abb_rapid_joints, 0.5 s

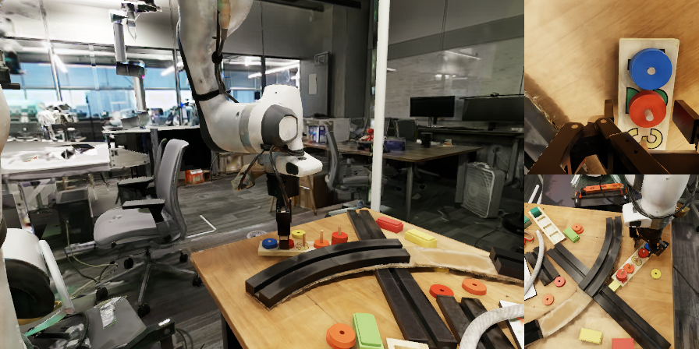R joints 19 23 -1 -129 0 153 63, 514 170 34, 0 1 -100, 71 71 0, 55. Camera 83 -277 338, 62 75 -23, 77 -64 -3
MoveAbsJ [19.3,23.0,-1.1,-129.3,0.2,153.2,63.3], vmax, fine, tool0;
g_MoveTo 55.5;

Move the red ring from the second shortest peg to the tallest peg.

MoveAbsJ [19.1,24.3,-1.0,-127.9,-0.7,153.1,63.7], vmax, fine, tool0;
g_MoveTo 55.9;
